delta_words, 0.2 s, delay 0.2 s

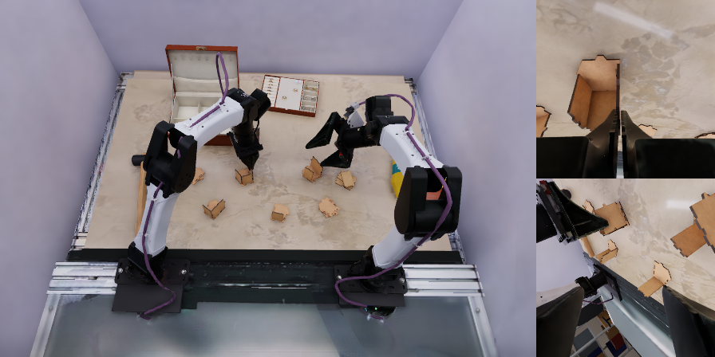R 157 807 509, -74 63 25, 59 78 -21, 80. L -41 898 521, 1 100 -1, 94 -1 35, 3. Camera 960, 2 88 47, 100 -2 0

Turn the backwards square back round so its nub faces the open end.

R right 0 close 1 L down 6 tipnear 1 close 3
